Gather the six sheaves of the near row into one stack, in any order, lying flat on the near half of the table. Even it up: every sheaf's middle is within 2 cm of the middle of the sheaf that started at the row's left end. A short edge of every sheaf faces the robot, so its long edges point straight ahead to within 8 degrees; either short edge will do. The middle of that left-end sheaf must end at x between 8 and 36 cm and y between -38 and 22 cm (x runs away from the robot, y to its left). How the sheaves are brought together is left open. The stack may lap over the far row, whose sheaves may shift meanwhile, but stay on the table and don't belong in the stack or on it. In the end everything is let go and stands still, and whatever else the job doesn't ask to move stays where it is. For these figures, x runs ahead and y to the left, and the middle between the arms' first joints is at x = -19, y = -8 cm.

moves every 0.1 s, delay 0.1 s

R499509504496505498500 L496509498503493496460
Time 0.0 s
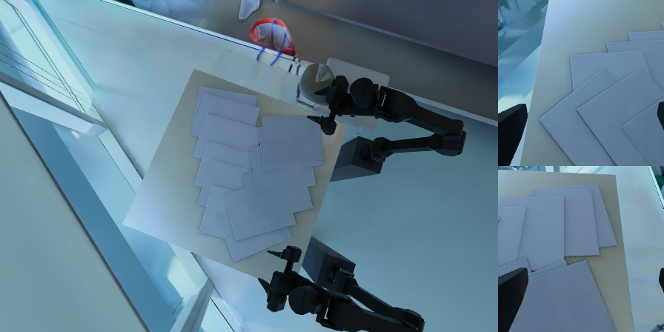C582 R551698329425561526532499595086 L508700196428564527533498594086

R499517507493511496500 L492517496505485493460
R498529512488519492500 L487528493509475488460
R497535515484524490500 L484533492510469485460
R496545519481528489500 L480542491513463481472
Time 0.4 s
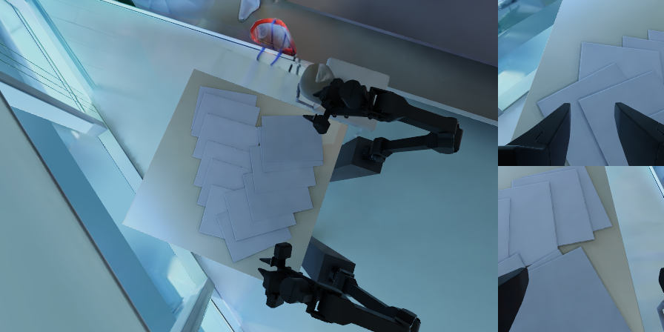C582 R550706332435570530548507587086 L504708195431571515509487599022

R497551520479531488500 L479547490514459479485
R497557521478533486500 L478554489516455478500
R496560521477534486500 L478557489516454478500
R496561521478534487500 L478558490516455478500
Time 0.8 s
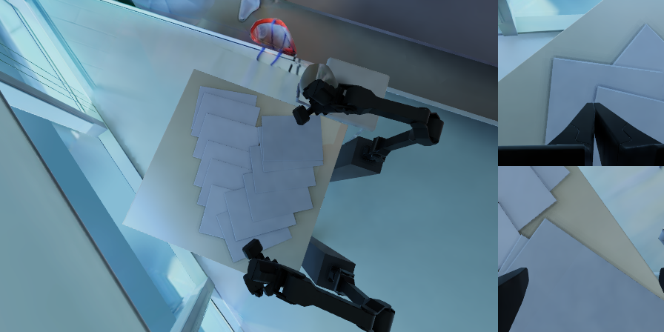C582 R549728340463588529582516554086 L496729191454588495447477582000

R496560519478533487500 L478556491515457478500
R496554517480530488500 L480551492514461480500
R496549516482527489500 L482547494512465482500
R497542512486521492500 L486541496510473487500
